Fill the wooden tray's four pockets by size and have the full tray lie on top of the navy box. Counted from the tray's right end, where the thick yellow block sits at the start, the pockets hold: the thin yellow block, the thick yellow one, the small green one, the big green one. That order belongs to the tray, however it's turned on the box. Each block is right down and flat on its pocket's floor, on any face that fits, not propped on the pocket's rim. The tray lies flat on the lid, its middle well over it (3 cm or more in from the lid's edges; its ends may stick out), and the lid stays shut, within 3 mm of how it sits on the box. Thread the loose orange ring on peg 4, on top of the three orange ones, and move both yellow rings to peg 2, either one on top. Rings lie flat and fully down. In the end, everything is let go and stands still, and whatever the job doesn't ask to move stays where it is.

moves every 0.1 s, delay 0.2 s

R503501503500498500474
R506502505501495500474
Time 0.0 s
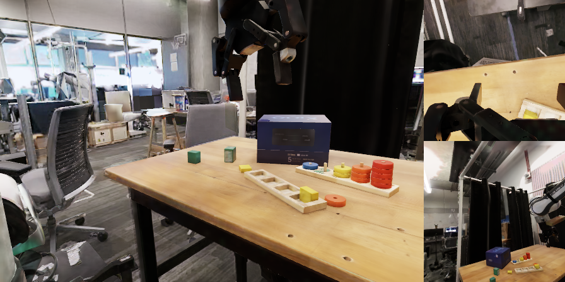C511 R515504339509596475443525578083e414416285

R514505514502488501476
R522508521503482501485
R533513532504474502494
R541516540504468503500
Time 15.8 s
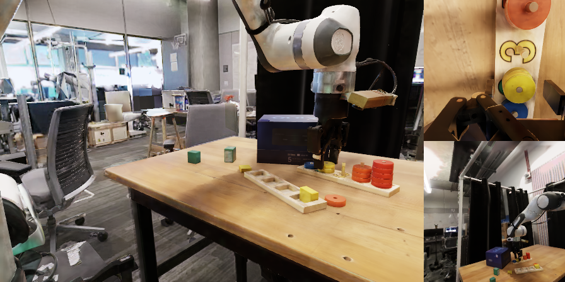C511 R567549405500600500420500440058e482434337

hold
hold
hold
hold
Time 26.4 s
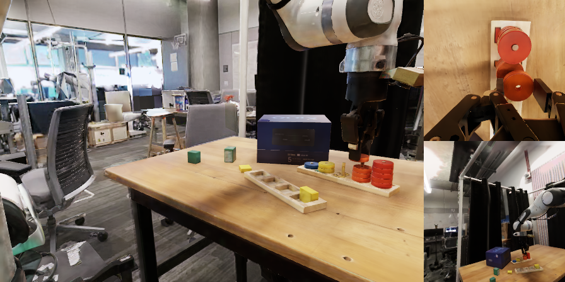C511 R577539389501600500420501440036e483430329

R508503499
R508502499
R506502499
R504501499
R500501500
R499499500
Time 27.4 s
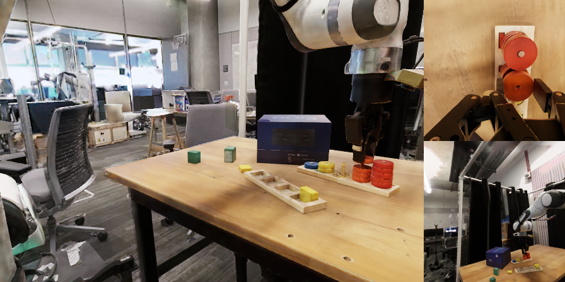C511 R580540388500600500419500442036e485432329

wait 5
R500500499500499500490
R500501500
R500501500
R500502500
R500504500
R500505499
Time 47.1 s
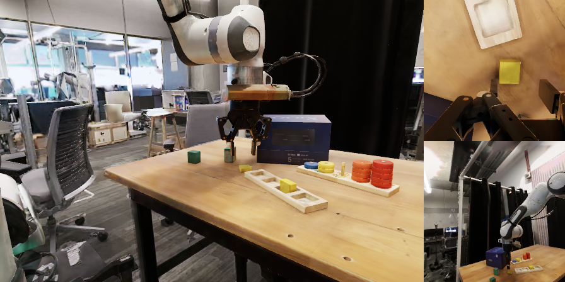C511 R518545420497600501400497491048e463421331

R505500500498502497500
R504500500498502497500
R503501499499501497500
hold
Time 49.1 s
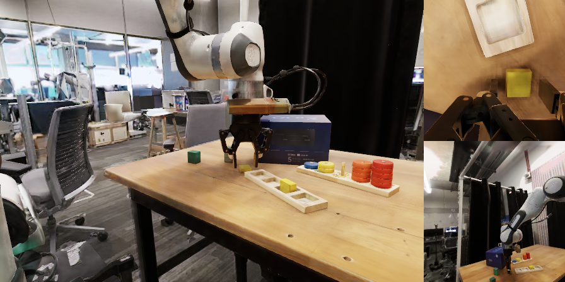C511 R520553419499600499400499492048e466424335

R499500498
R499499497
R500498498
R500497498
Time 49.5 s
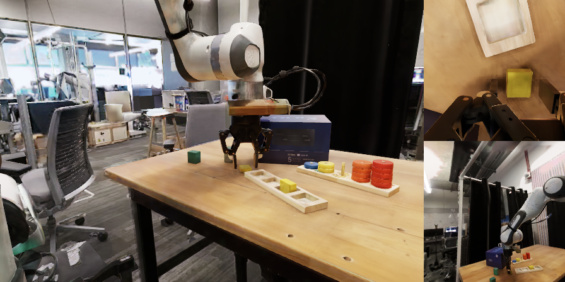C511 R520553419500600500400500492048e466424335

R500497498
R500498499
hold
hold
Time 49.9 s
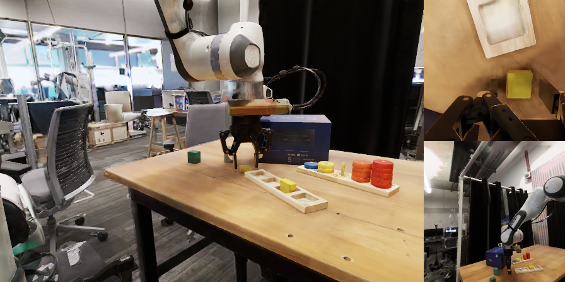C511 R520553419500600500400500491048e466424334

hold
hold
R498500501500500500460
R499500501500500500460
R499500501500500500460
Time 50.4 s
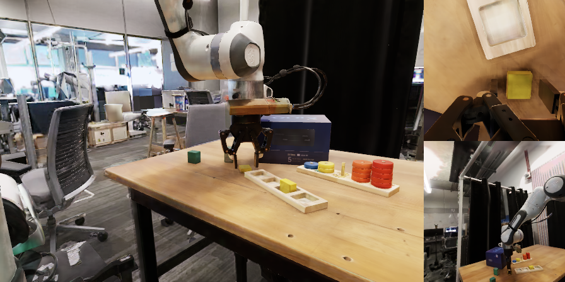C511 R520553419500600500400500491047e466423334

R499500501500500500463
R500500500500500500472
R500500500500500500473
R500500500500500500473
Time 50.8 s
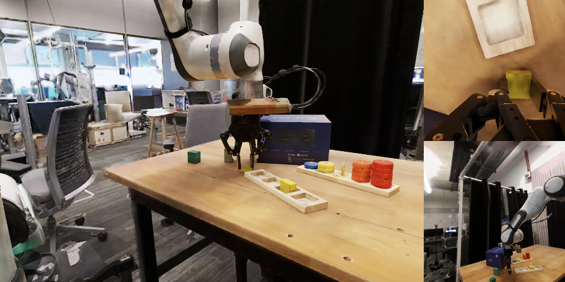C511 R520553419500600500400500490027e466423334

R500500500500500500473
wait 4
R500495500
R500490500
R503478492
R506467485
R512465463499495501490
R517467444499491502490
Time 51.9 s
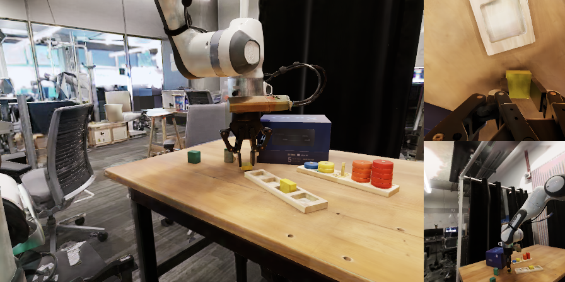C511 R521550419501600501400501491027e465422332

R521478427499488502490
R524487417499486502490
R524494414499485502490
R523497416499485502490
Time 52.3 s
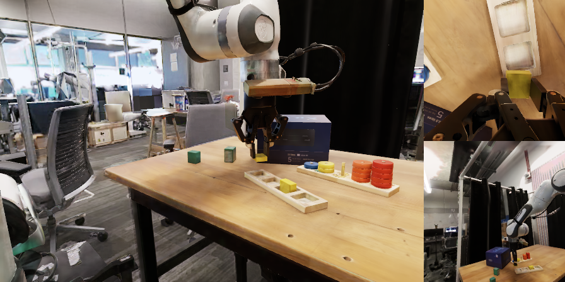C511 R529542404502600501402502482027e462418324

R520500427500486502490
R517502437501488501490
R512505454501491501490
R509508467501494501490
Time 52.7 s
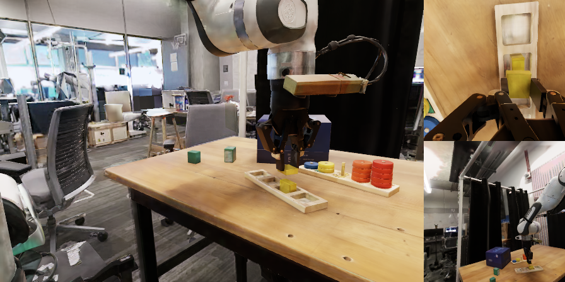C511 R538542379501600499405500468027e459415315

R505511481502497500490
R504512490
R502512497
R502511501
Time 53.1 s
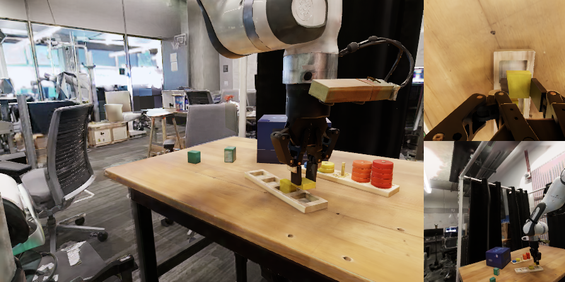C511 R541544367500600499408500462027e458414312

R502510503
R503509503
R504508503
R504506504
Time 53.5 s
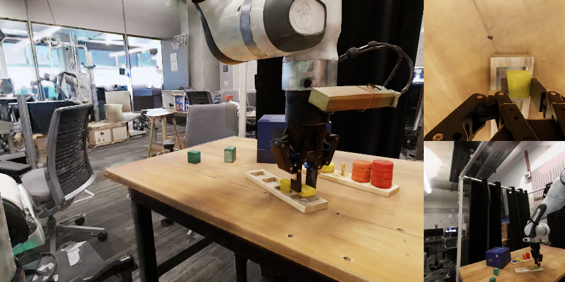C511 R540546366501600499408500462027e459414312

R504505504
R504504504
R504503503
R504503503
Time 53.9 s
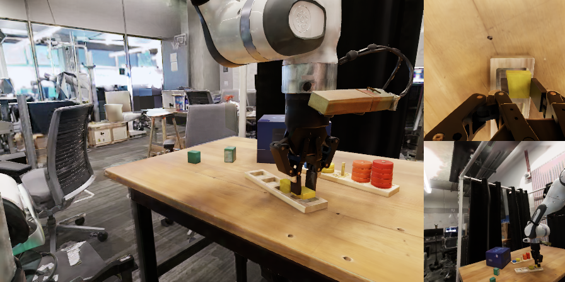C511 R540547366501600499408500461027e459414313

R504503503
R503502503
R503501503
R502500503
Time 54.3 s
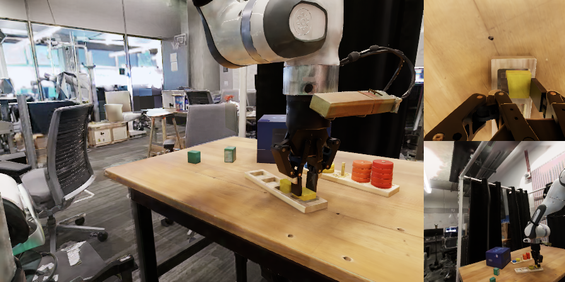C511 R540548366501600500408500462027e460415313

R502499503
R501499502
hold
hold
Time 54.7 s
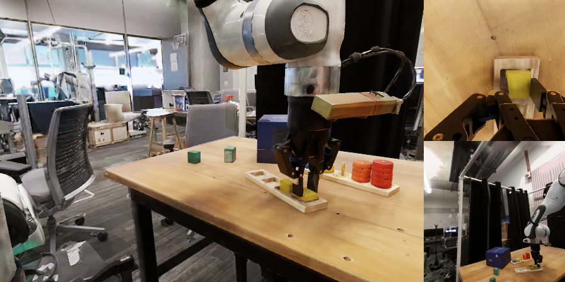C511 R541548366501600500408501462027e460415313

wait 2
R499501500
R499502500
R499503500
R499504500
R500503501
R500503501
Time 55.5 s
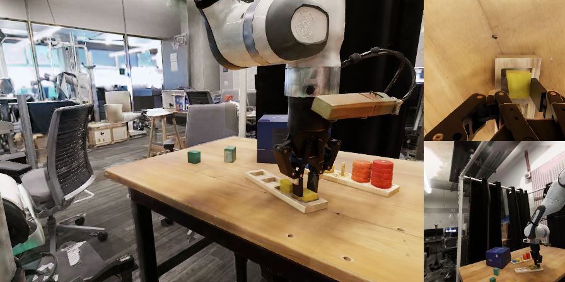C511 R541549367500600500408500462027e461415314

R500502501
hold
hold
hold
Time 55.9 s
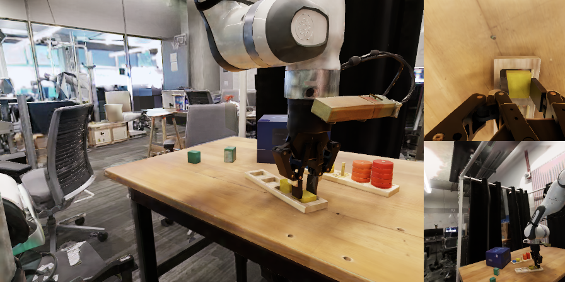C511 R541550367500600500408500461027e461415314

hold
R501500501500500500519
R501500501500500500519
R500500501500500500519
R500500500500500500512
hold
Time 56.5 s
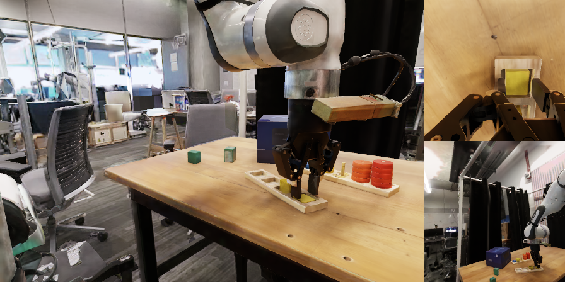C511 R541550367500600500408500461037e461415314

hold
hold
hold
hold
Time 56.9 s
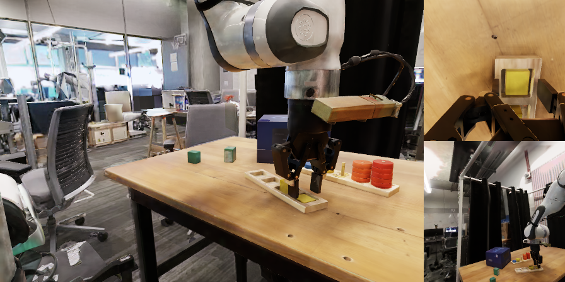C511 R541550367500600500408500461045e461415314

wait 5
R500495500
R500490500
R495478507
R489466512
R472461529499498501500
R459461542499497501500
R447470555499496501500
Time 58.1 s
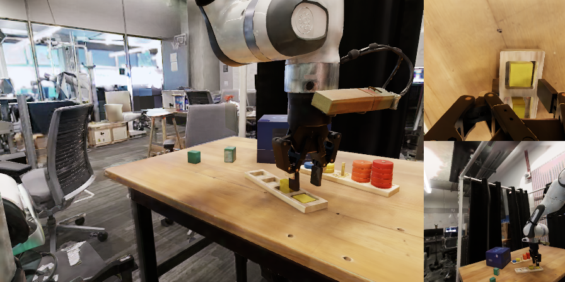C511 R541546370501600501408501461045e460415314

R441479560498495501500
R440488562498495502500
R442493561498495502500
R445495561498495502500
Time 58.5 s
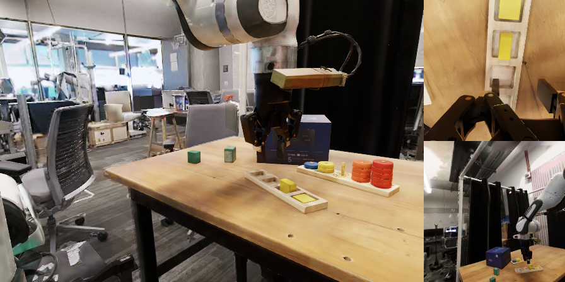C511 R527538388501600502411502455045e454413314

R447498562497495502500
R448500564497495501500
R449501565497495501500
R452502564496495500500
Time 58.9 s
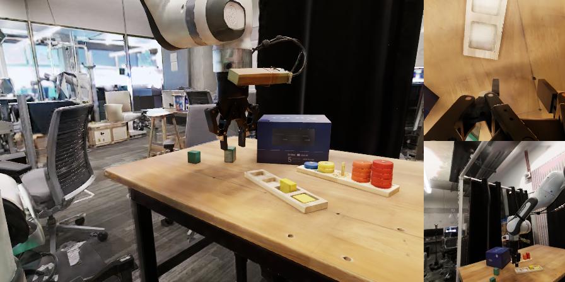C511 R511536406501600503414502449045e452414318

R455503562496495500500
R463505554496496499500
R471506547496498499500
R483508531495499499500
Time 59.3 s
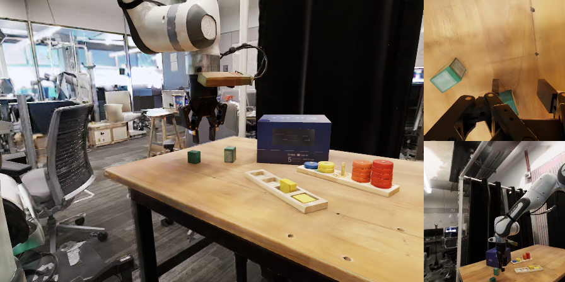C511 R491536429499600504418501443045e454417327

R493509519495500499500
R501506508496501498500
R505503501496501498500
R506499498496501498500
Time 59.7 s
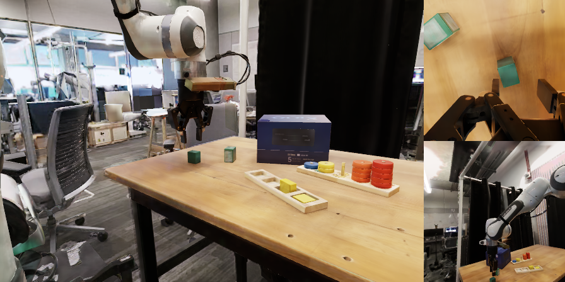C511 R483539440498600503419500441045e456420334

R505497496497501497500
R505497495497501497500
R505497495497501497500
R503498495497500498500
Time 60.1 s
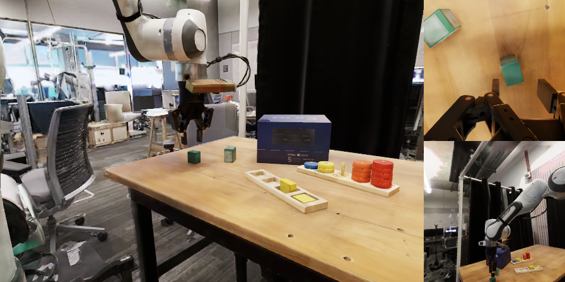C511 R484540441498600503419500442045e457421336

R502498497
R501498498
hold
hold
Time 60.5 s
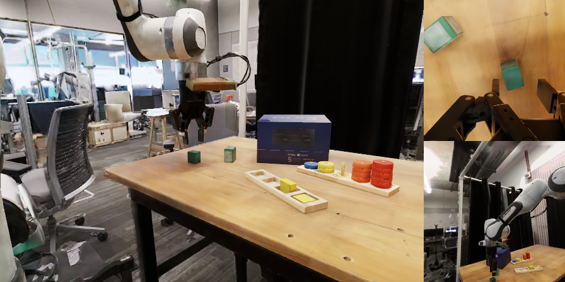C511 R485540440500600500419500442045e457421336

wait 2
R499502502500497500500
R500503505500494500500
R500509506500484500500
R500514507500476501500
R501519506500474501500
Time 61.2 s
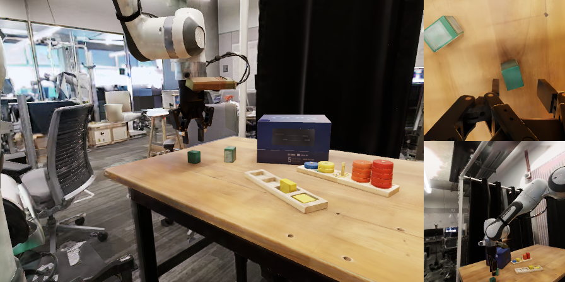C511 R485539440501600500420500440045e457422336

R502521505501476501500
R503521504501483501500
R503520504502490501500
R503517505503494501500
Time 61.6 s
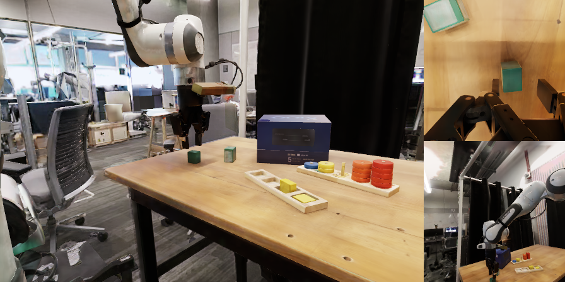C511 R484544440501600498435499424045e459423338

R503514505503496501500
R503510505503497501500
R503507504503497501500
R503504505504497501500
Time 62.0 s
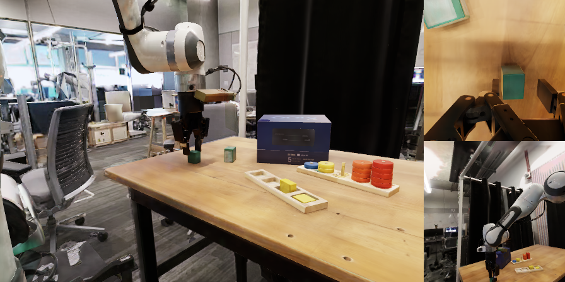C511 R484548440500600497439498421045e460424340

R503504505504498501500
R503504505504498501500
R503504504503498501500
R502504502502498501500
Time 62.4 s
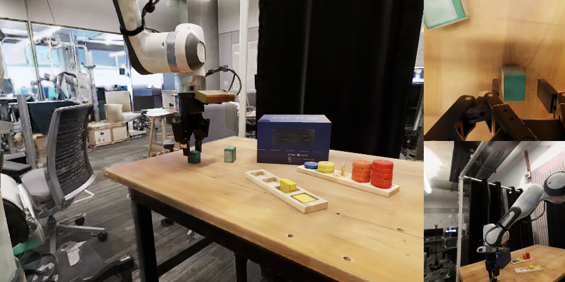C511 R484548440500600497440498420045e461425340

R500503501
R499502500
R498500499
R498499499
